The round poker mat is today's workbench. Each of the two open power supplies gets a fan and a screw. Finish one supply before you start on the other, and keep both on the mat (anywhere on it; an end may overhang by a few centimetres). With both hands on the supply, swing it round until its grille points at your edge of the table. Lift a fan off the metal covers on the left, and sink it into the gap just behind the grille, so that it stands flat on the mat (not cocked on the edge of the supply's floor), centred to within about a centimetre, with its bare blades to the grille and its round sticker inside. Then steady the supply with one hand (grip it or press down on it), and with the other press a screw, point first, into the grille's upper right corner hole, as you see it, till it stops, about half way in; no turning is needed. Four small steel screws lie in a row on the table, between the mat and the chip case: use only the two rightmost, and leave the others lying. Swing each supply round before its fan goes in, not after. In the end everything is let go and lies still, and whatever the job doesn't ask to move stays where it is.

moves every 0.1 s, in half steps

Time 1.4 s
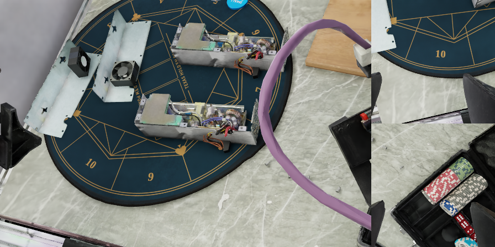C557 R528627303481573565594494533088 L390622329531568566583515446088

R485510513498490499500 L522516504499498498489
R470522526498480499500 L544532508497494497489
R451538546495466497500 L576556515496490493475
R436546563495456497500 L592568527495482491482
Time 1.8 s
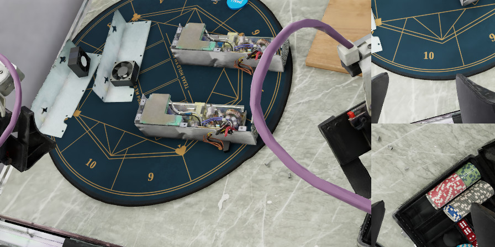C557 R524630306476576560591496542088 L398629328533571562581513443066

R426554573497448497500 L600574539498472488469
R419556579499444496500 L604572548500466487481
R416550580501442498500 L600564549504464484471
R414544582504440499500 L599556550507464481484
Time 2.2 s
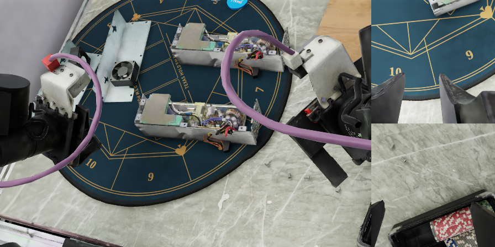C557 R513642315464582545577499563088 L414643330529576558584509447032

R413536587506440500500 L590546548509466481476
R412532587507438502500 L587542545509470481487
R412532581507440502500 L575534540507474483485
R414532574503440503500 L567530534507476483494
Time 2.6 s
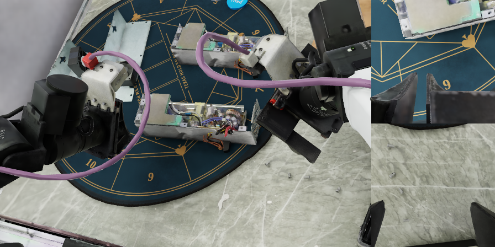C557 R502650327455583532558500582088 L426652334526576560590505456009

R420530562504446505500 L557522529508480485488
R426528554502450506500 L549514525509484487493
R436526536499456504500 L534502521507488489500
R442522528497458505500 L522494518508490491500
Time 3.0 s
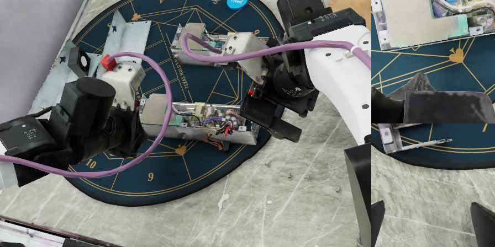C557 R493655337449583523540499592088 L432657336524575561592503460000

R448518516495464504500 L515486516508492491500
R456516507495470504500 L513484515508494493500
R465510496495478504500 L512486513506496494500
R473504487494484506500 L512486511506496494500
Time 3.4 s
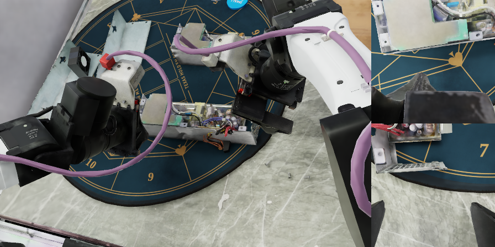C557 R490658341448584517529499596088 L432656337524574563593502462000

R479500485495488506500 L511488509506498494500
R481498487495490506500 L509490508505498496500
R484498488495492506500 L506492506
R481498487495492506500 L503496503
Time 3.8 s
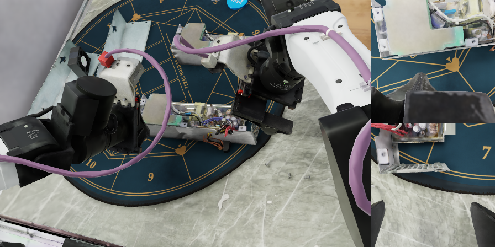C557 R489658341447584515527500596088 L433655338525572565593501463000

R484500490495494506500
R487502491497496503500
R494502495
hold
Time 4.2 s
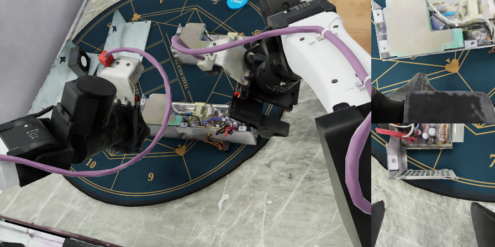C557 R487658339445583512525502597088 L434655338525572565593501463000

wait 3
R498512499 L499512498
R493526496 L499524498
R482544495500500500500 L502542499
R475556495 L501556496
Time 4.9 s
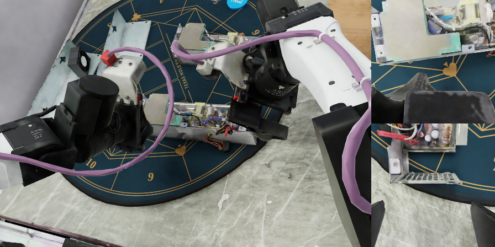C557 R486661338445583511523502597088 L435656339526571566593500463000

R477548499 L496556493
R476540505 L494550495
R478530509 L496538501
R478526511 L495534504
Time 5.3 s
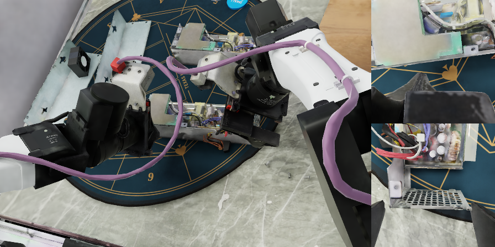C557 R481665339444582511522502598088 L436662339526571565593500463000

R483526507 L492536500
R487524506 L490532503
R490522507 L489530503
R490520507 L489528505
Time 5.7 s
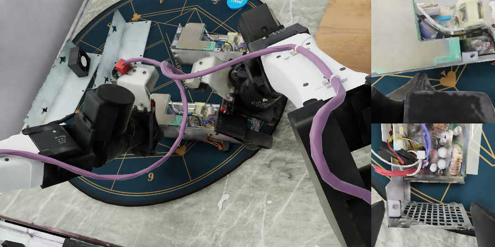C557 R478668339444582510522503598088 L437664340526571566593500463000

R490520507 L487526506
R495514510 L486524502
R500510513503504497500 L485520500
R504506513503504497467 L486516496
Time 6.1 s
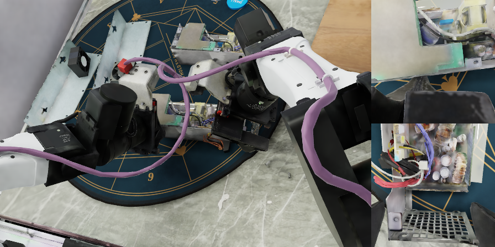C557 R477669339444582509522504598083 L437665342526571566593500464000

R504504513503504497467 L486516496
R504502513503504497477 L486516494
R505502509501504498489 L486518494
R505502509501504498489 L485516492
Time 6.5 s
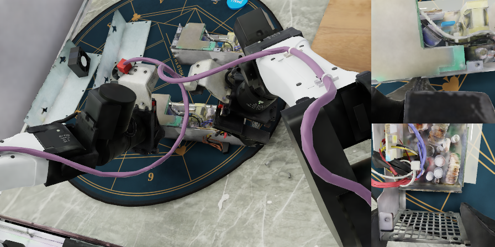C557 R477669339444582510522503598067 L436666342525571566593500464000

R505502509501504498489 L489514493
R504502507 L496508495
R504502507
R504502507
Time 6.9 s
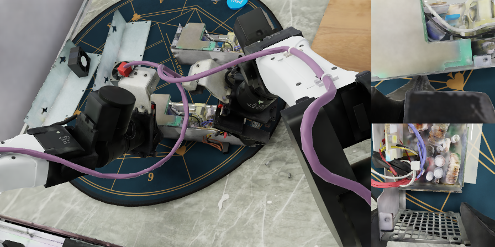C557 R477669339444582510522503598067 L435667341525572565593501463000

R504502507
R504502507
R504502507
R504502507
R502500508
R502500506
R502500506
R502500506
R499500504
R499500504
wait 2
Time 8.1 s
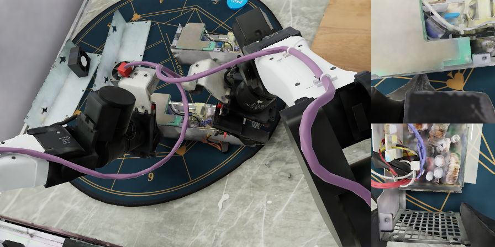C557 R477669340445583510522503597067 L435667341525572565593501463000

hold
R498484501502502501490 L501498510500502500500
R498468499 L503498522500506500500
R494468494502510501490 L500498527500510500500
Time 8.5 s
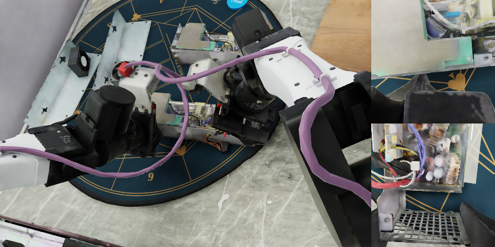C557 R477669340445583511523503597067 L435668342525573564593501462000

R488470487502516501490 L499494532500514500500
R481470479502524501490 L502486533503518497500
R479470471503532503490 L503482537505522494500
R469470461503538503490 L501480539505528494500
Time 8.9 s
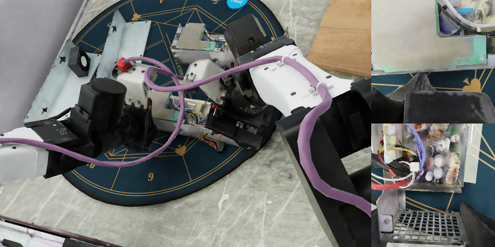C557 R475670338449584517535503593067 L432669345528574562590501457000

R461470455503542503490 L500482540505532496500
R455470455503546503490 L501484539503536497500
R452470458504548505490 L505482538505540496500
R449470461504550507490 L510478539505540494500
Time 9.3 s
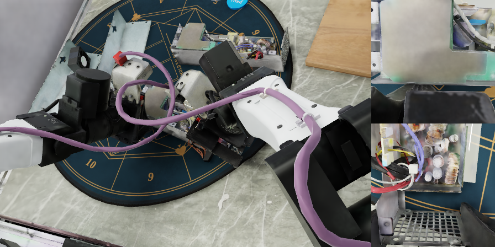C557 R469670332456585527555502584067 L428670350535575557585501447000

R450468465506550506490 L512474538506542494500
R448468468506552506490 L516474539506542494500
R446468468506552506490 L515474537506542494500
R445470469506550506490 L517474537506542494500
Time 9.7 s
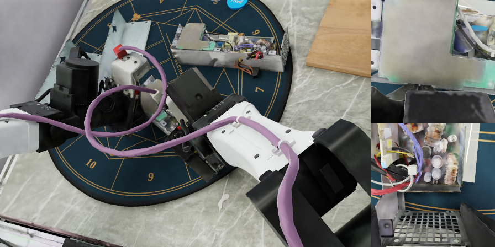C557 R461670327465586538575501567067 L426671354543575551576500435000

R445468469506550506490 L519474534506544494500
R444468473508548506490 L522474533506544492500
R444468479508548506490 L525472534506544492500
R441468484507548504490 L526472532506544492500
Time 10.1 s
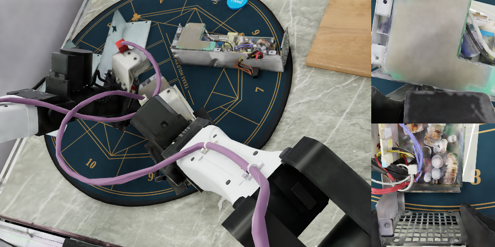C557 R453670323475585547589500546067 L425671358550575543565500424000

R437470486505548503490 L528472529506544492500
R438470488505546503490 L528472525505544490500
R440470487504546501490 L529474520503546491500
R444470488506546500490 L534474515503548489500
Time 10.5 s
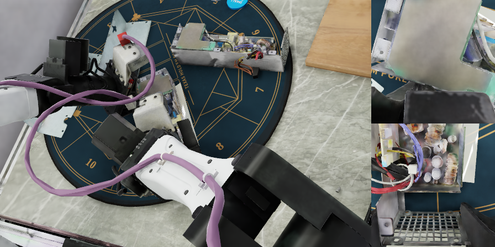C557 R443670322488584552598501522067 L424670362555575536553501415000

R444470488504546499490 L535474512503548489500
R446472487504546499490 L537476505500548487500
R448472487503546497490 L538476501498548488500
R456472486501542498490 L540478494498548486500
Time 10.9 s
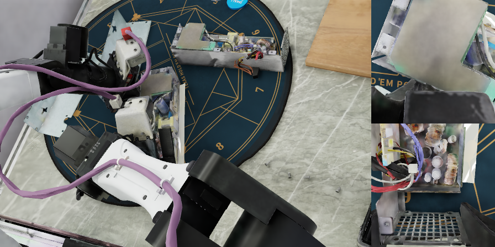C557 R432669323501583555600501496067 L424670366559576528539503408000

R462472484501540496490 L542478487496546487500
R471478481498532494490 L542480481493542485500
R477484480498528494490 L541482477492538486500
R487484477498520494490 L538482474491534484500
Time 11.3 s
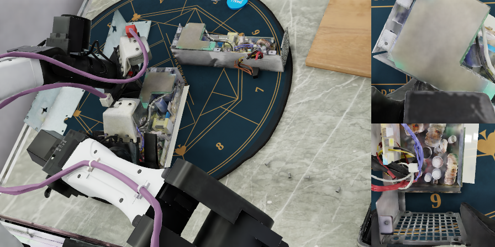C557 R425669325511582556597502478067 L426669368562576520526505403000

R494484475496514495490 L536484473489528485500
R500488473496508495490 L533484471489522485500
R505492474494502495490 L529486472490516486500
R506498473494500495490 L527486473490514486500
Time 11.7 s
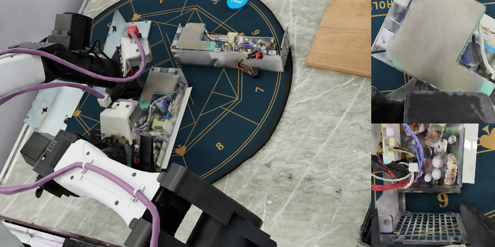C557 R424669325515582556596502472067 L427669368564575517520505402000

R508506472494498495490 L524486476488512489500
R506506473494498495490 L524488476488510489500
R506506473492496494490 L521488481491508490500
R506506471492496494490 L518490484493506490500
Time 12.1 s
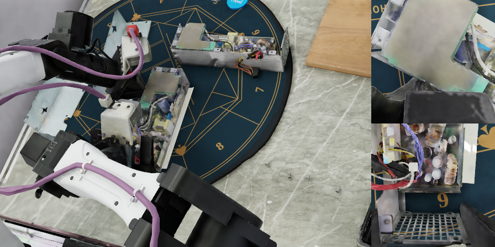C557 R424669325515581556595503470067 L428668366566574513517501401000

R506506471492494494490 L517492487495506491500
R506506471492492494490 L514494490496504493500
R506506471491490492490 L510496493
R506506471489490493490 L508498493
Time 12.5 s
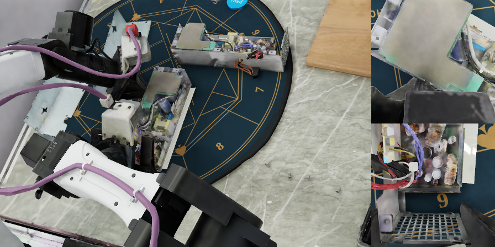C557 R424669325516581557595503469067 L429668366568573511516500401000

R506506471489490493490 L508498493
R506506471489490493490 L506498494
R505506474489490493490 L506500494
R505506475489492493490 L505500496
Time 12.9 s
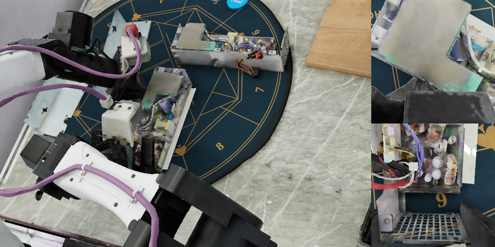C557 R424669325516580557595503469067 L429667365568572510515499401000

R503506476490492495490 L506500498
R503506476490492495490 L504500499
R504506478490492495490 L504500499
R504506478490492495490 L504500499
R502506479490492495490
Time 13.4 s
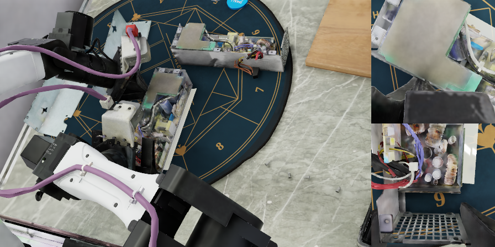C557 R425669324517581557595502469067 L429667365569572509515498401000

R502504480493492496490
R501504481493494496490
R501504483493494496490
R499504484493494498490
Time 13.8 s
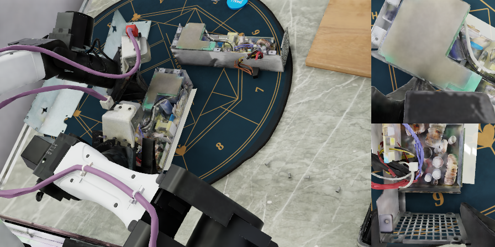C557 R425669324517581557595502469067 L429667364569572509515498401000

R497504484493494498490
R498504486493494498490
R498504486493494498490
R498504486493494498490
R498504486493494498490
R498504486493494498490
R498504486493494498490
R498504486493494498490
R498504486493494498490
R498504486493494498490
R498504486493494498490
R498502494493494498521
R500500500493494498521
R500486500499498498518 L489498503
